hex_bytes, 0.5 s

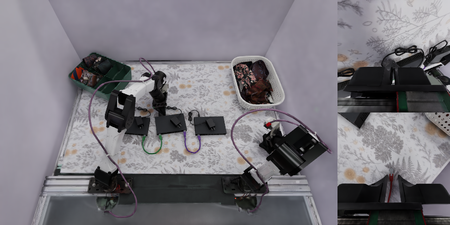R 448 927 384, -43 70 57, 79 -1 61, 30. L -43 937 567, 31 95 -4, 94 -31 -11, 0. Camera 950, -2 85 52, 100 2 0

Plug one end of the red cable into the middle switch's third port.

7FE8107F98037FF809AD17FD7FC804800800800FFF
